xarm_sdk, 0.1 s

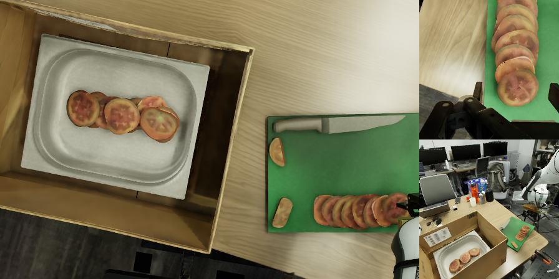R 414 -261 103, -7 29 -95, 98 20 -1, 75. Camera 670 83 1256, -13 4 -99, 15 -99 -6
arm.set_servo_cartesian([414.4, -261.3, 103.3, -179.1, -17.3, 101.0])
arm.set_gripper_position(760)

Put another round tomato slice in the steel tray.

arm.set_servo_cartesian([432.3, -270.7, 65.0, -179.2, -17.1, 102.1])
arm.set_gripper_position(764)
